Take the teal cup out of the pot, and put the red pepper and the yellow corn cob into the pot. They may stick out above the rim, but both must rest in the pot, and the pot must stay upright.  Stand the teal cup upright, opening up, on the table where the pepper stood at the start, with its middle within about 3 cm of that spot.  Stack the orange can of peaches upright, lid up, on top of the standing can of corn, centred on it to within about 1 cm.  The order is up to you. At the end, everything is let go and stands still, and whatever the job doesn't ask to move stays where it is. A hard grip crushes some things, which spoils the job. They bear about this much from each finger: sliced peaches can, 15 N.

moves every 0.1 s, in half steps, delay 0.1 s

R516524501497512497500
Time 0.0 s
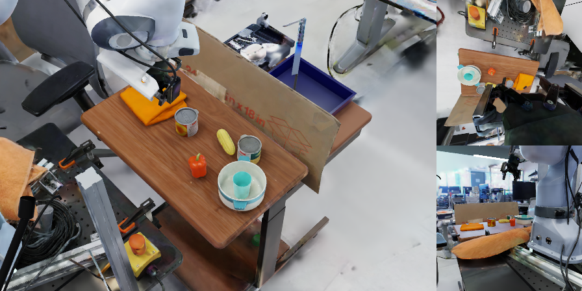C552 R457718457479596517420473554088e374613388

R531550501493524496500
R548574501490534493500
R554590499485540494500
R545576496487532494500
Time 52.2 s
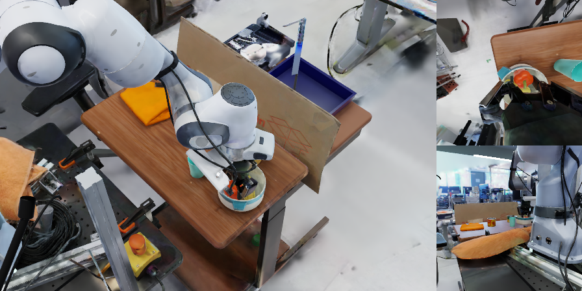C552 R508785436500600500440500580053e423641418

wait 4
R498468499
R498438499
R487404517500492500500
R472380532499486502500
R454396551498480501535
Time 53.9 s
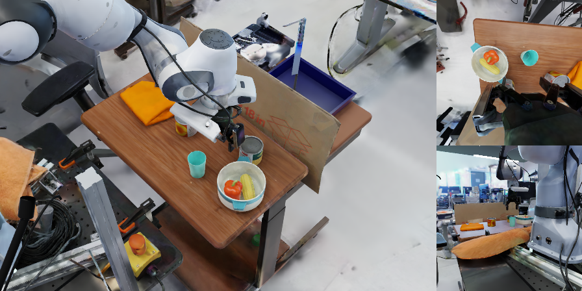C552 R496768465500600502422499563088e411632422

R437488567494480500500
R438488570494482500500
R441488568496484501500
R445490570496484501500
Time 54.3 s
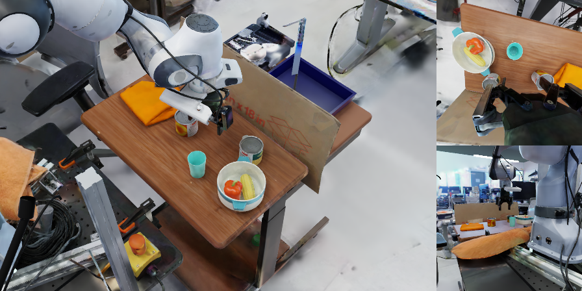C552 R488768477500600502415499553088e408632425

R449494569494484500500
R455498564494484498500
R466500546494490500500
R475512537494492500500
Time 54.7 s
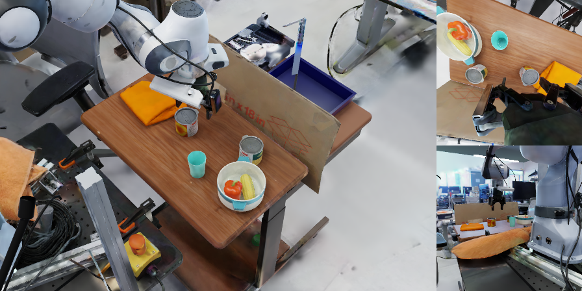C552 R480768488500600503410498544088e406633428

R485520525494494500500
R488526520494494500500
R491526518494494498500
R493522517494494498500
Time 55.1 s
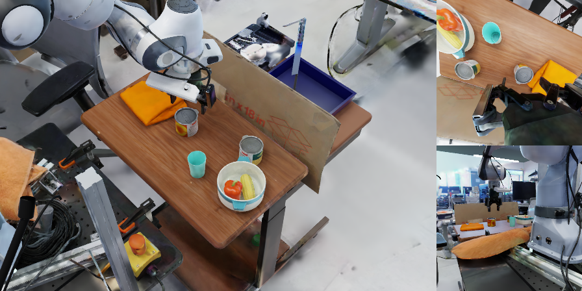C552 R478770492499600502409498541088e406634430

R496518515495494496500
R496514513495494496500
R497514512497496497500
R499514512497496497500
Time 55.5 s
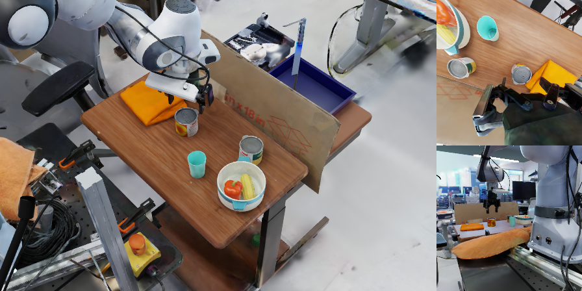C552 R476773494498600501408498539088e407636432

R499512510497496497500
R502510507497496495500
R503506505
R506504502
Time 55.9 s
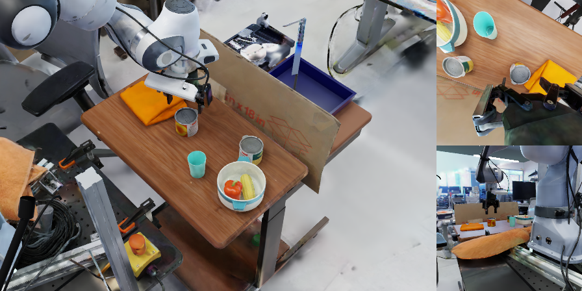C552 R475774496498600501407498538088e407637433

R506502502
R506502500
R506502500
R504502499
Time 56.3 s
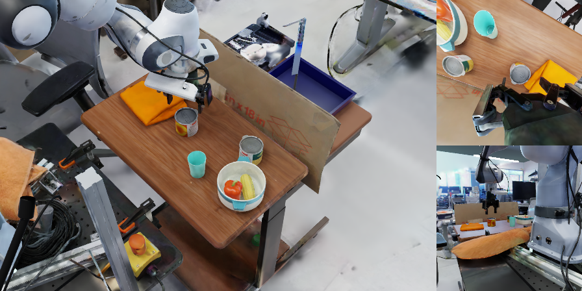C552 R475774496499600501407498537088e407637433

hold
hold
hold
hold
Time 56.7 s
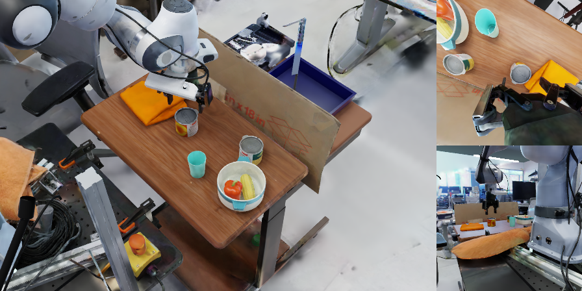C552 R476775496500600500407500536088e407637433

hold
hold
hold
R500498500500512500500
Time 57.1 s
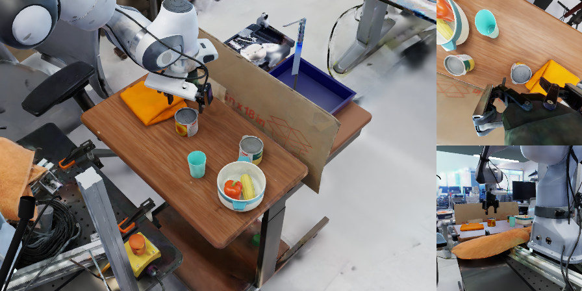C552 R476775496500600500407500537088e407637433

R498498499500524500500
R498498499499520502500
R496498501499512502500
R496498501501506502500
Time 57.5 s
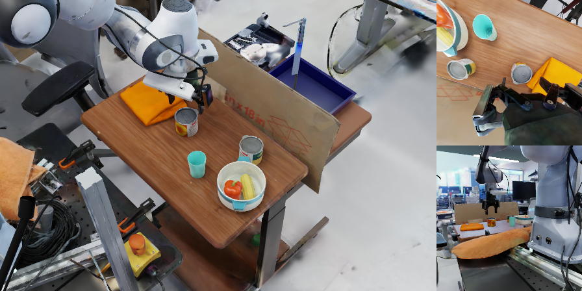C552 R476775496501600499410501544088e407637434

R496498501
R496498501
R496498501
R496498501
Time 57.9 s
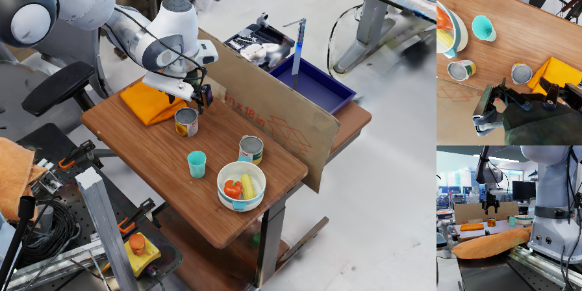C552 R476775496501600499411501545088e407637434

R496498501
R496498501
hold
hold
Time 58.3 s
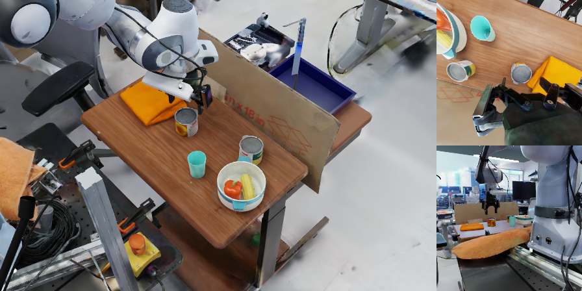C552 R476775496500600500412500547088e407637434

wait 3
R498498499499514502500
R499498498499532502500
R499498498498546499500
R499498498498554499500
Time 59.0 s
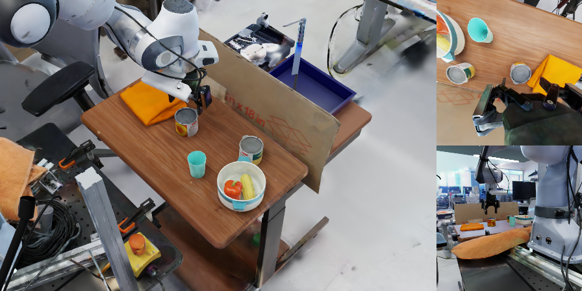C552 R476774496500600501415499553088e407637434

R499500498498556499500
R497500497498558501500
R497502495498560501500
R500502494498560501500
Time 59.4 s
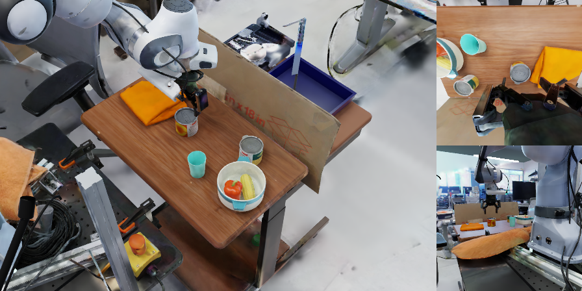C552 R476774497500600501434499575088e405637435

R499502496498560499500
R499504496496560499500
R497506495496560501500
R498508493496560501500
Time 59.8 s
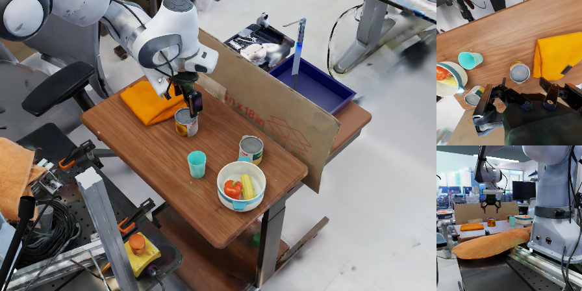C552 R476773497500600501458499591088e403637436

R500508494498544501500
R502508494498528499500
R502508494498514499500
R502508494496510499500
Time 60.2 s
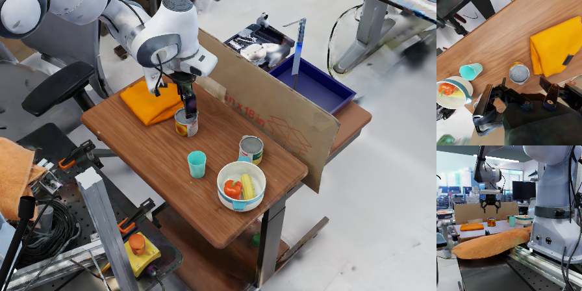C552 R475773497500600501473499596088e402637437

R500508494496506499500
R500508494496506499500
R499506496
R501504496
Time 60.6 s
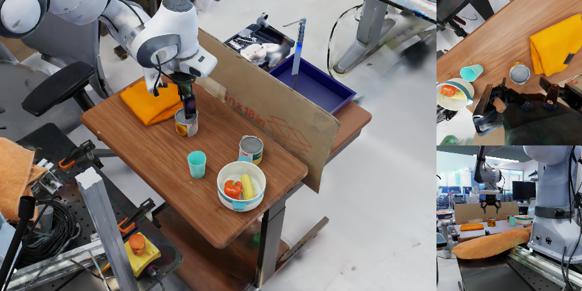C552 R475774496500600501476499597088e402637438

R503502497
hold
hold
hold
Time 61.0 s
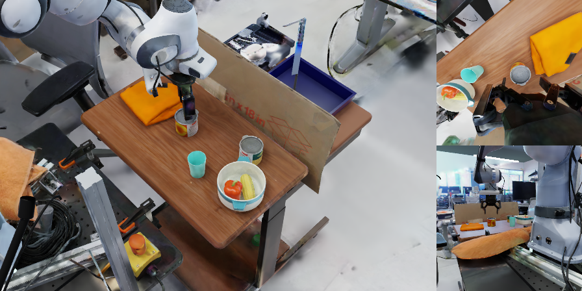C552 R475775496500600500477500597088e402637438

hold
hold
hold
R499528502
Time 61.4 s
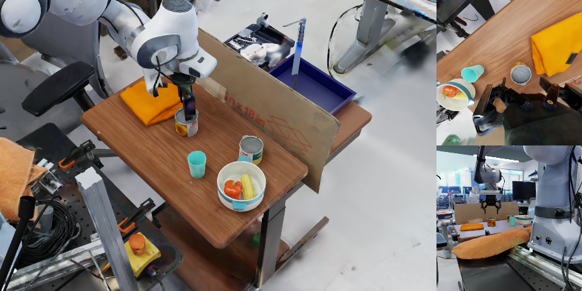C552 R475775496500600499476501597088e402638439

R500558500
R501560502
R504572507
R507576512
R506568516506500500500
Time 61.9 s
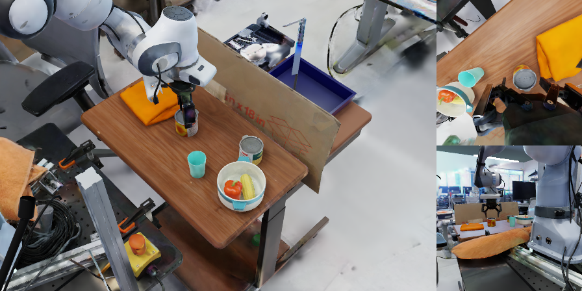C552 R475782494500600496476503597088e404641441

R506562516508500500500
R508540517508500500500
R508524515511500499500
R508510515511500499500
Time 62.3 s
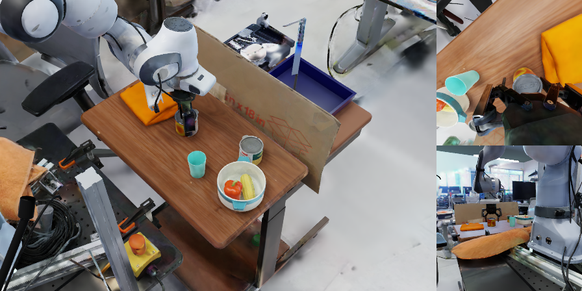C552 R475790494500600496476504597088e406646444

R506504514510500501500
R504504514508500500500
R502504513508500500500
R504504509508498500500
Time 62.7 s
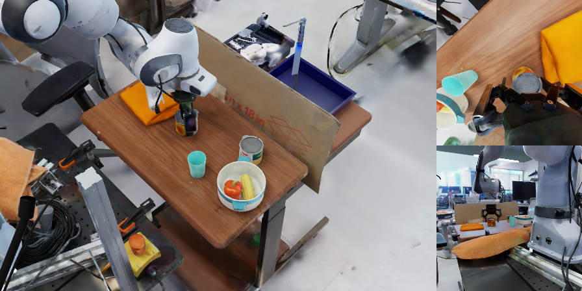C552 R475790495500600497477503597088e407647444

R503504505
R500504500502498501477
R499502498500500500477
R498500499500500500480
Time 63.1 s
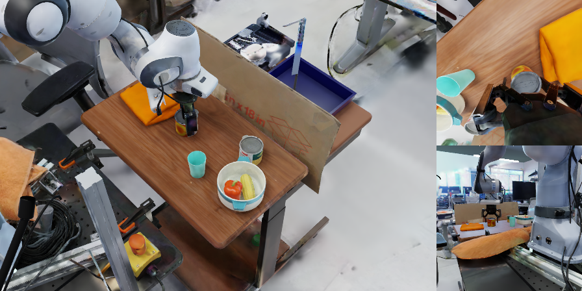C552 R476791496500600500476500597080e408647444

R498500501500500500490
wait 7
R498476499
R498452499
R498418499
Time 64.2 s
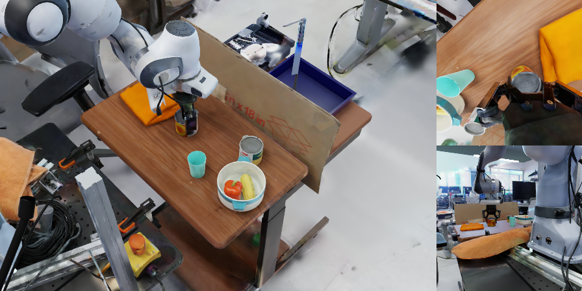C552 R476791496500600500476500597065e407646443

R497388497
R491368487
R487360480
R484394475493500502500
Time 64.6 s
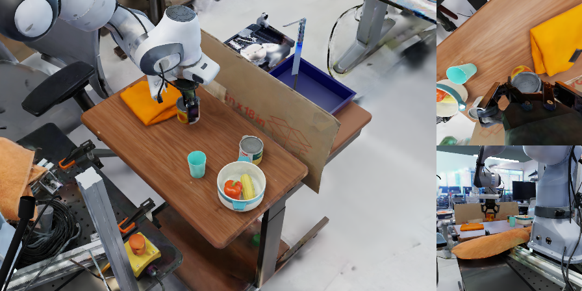C552 R477778499501600503475497597065e405641440

R482434474493502502500
R485468473491504502500
R487490473491504502500
R490494476491504502500
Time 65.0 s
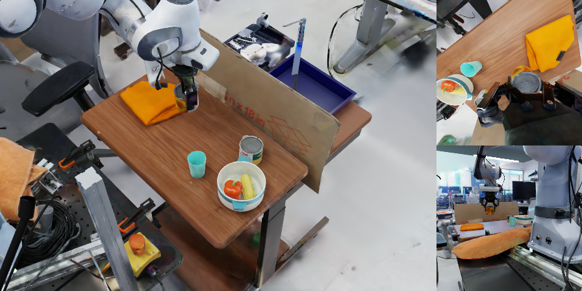C552 R476769499500600504474497597065e401635436

R491492479492504500500
R494490484494504500500
R495488490
R497490495
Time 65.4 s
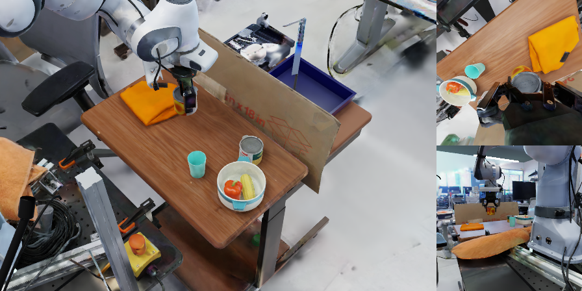C552 R476769496500600500476500597065e401635436

R499494498
hold
hold
hold
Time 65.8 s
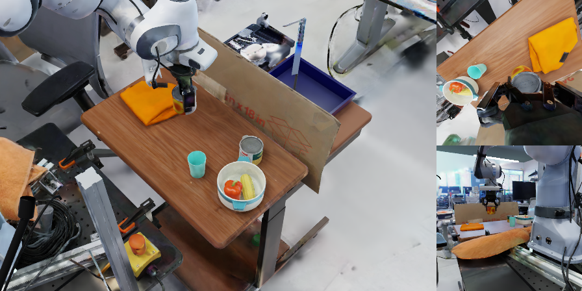C552 R475767496500600500477500597065e400634435

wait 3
R529502487
R553502474
R578502460
R594502454
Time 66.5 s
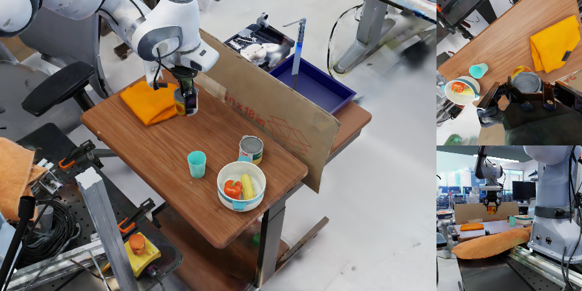C552 R478767493500600500478500597065e401634435

R596506457
R596508461
R595512465501494502500
R592514468501494502500
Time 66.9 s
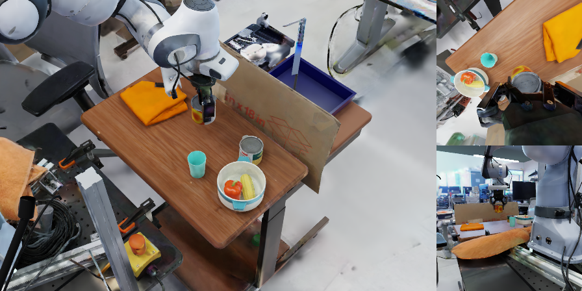C552 R490766485501600499478501598065e406636433

R594516469501494502500
R596518469
R594518471
R593524472503496503500
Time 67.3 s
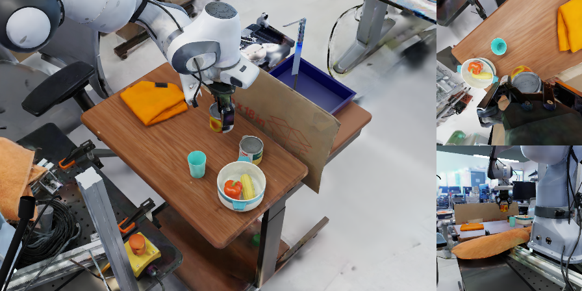C552 R502766478501600498478502597065e411639432

R586526477503496503500
R576530482503496503500
R559528492503496503500
R546532499505496504500
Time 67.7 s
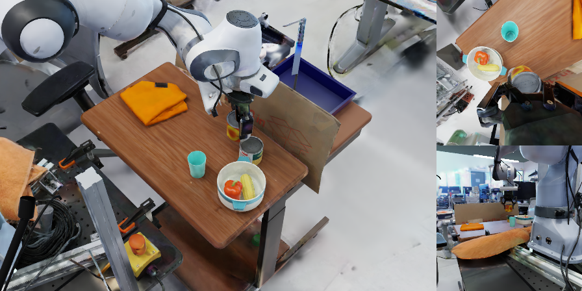C552 R513767472501600498478502598065e417644432

R539534503505496504500
R532536503505496504500
R530534504505496504500
R523530507505496504500
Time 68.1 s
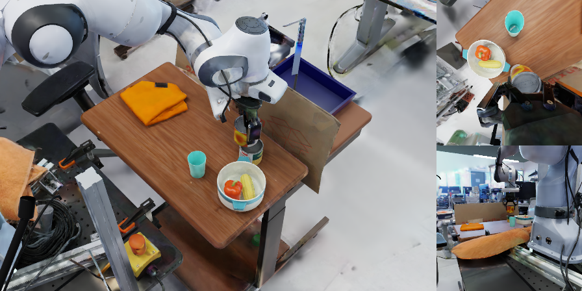C552 R517770470501600498478503598065e420647432

R518530509505496504500
R513530512505496504500
R511532513505496504500
R511534513506496502500
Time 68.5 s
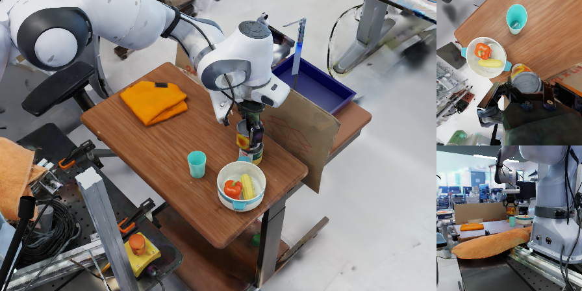C552 R518773469501600497478503598065e421649432

R511528513508496502500
R511524513508496502500
R513518514508496502500
R515516515508496500500
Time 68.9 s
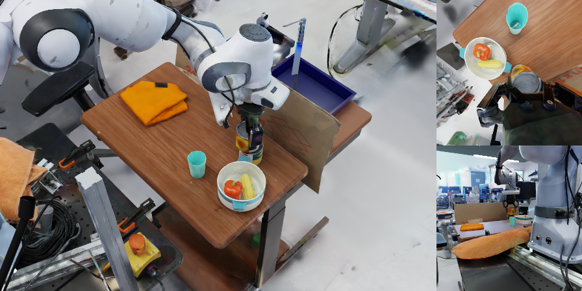C552 R518774469500600497478503597065e422650433

R513516514508496500500
R513516514508496502500
R511516512506496500500
R510512507
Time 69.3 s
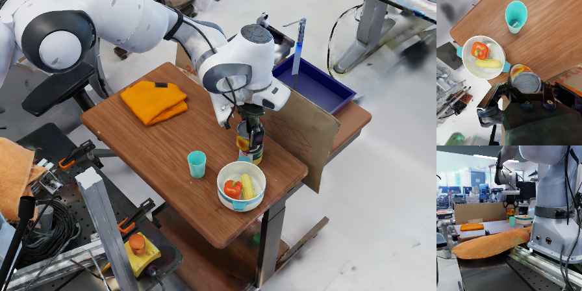C552 R519775470499600499477501597065e422651433

R507508506
R505502505
R501498502
hold
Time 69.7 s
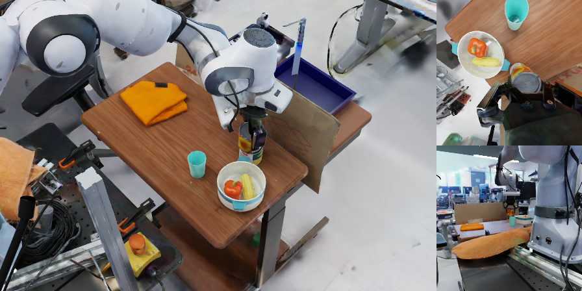C552 R520777471499600500476500597065e424653433

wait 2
R497498497
R497498497
R497498497
R497498497
R497498497
R497498497
R497498497
R497498497
R497498497
R496498499
R498496499
R498496499
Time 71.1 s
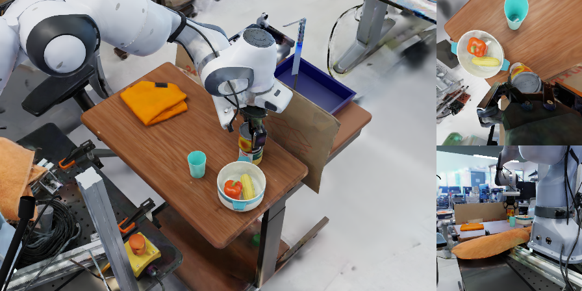C552 R520777471500600500476500597065e424652433

hold
hold
hold
hold
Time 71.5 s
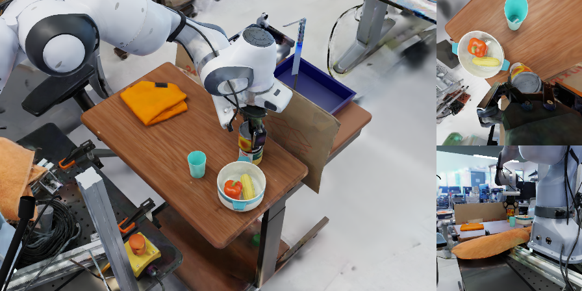C552 R520776471500600500476500597065e424652433

R500502500498500499522
R500502500498500499523
R500500500498500499521
R500500500498500499511
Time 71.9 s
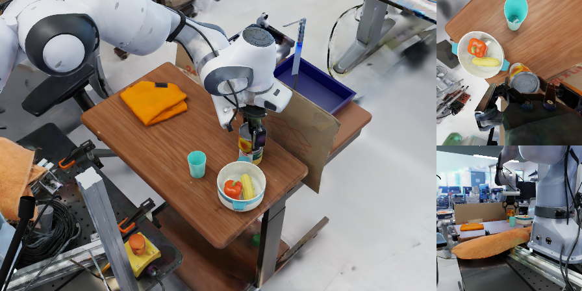C552 R520776471500600500476500597086e423652433

R501500498
hold
hold
hold
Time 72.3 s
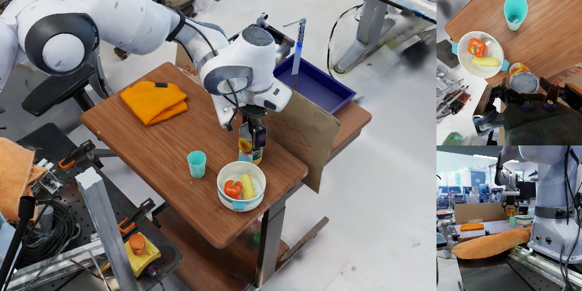C552 R520776471500600500476500597088e423652433

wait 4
R500476500
R500450500
R500416500
R496388501
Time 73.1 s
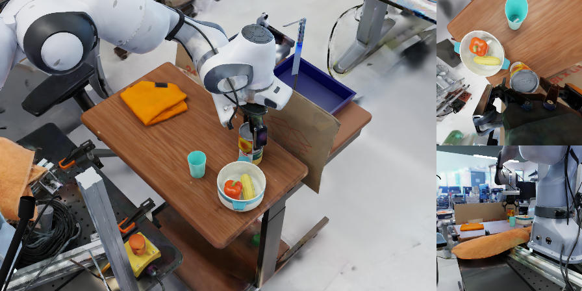C552 R521774471502600500476501597088e422651432

R490370499
R486364498500500506500
R487402496500500506500
R488444497
